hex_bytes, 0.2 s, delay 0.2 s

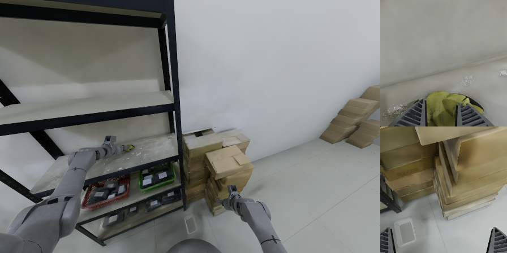R 249 854 378, 0 88 48, 100 0 -1, 119. L -523 607 666, -1 57 82, 100 0 1, 36. Base. Camera 636, 0 53 85, 100 0 0

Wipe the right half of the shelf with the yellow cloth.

8008008008008008000267B3830789800800800B43800800800
